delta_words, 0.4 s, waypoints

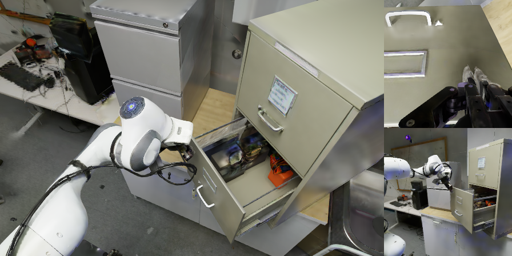R -10 725 499, 40 88 25, -49 -2 87, 0. Camera 1113, 0 77 64, 100 0 0

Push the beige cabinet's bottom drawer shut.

R right 72 up 8 away 40 tipaway 3 tipright 8 open 1
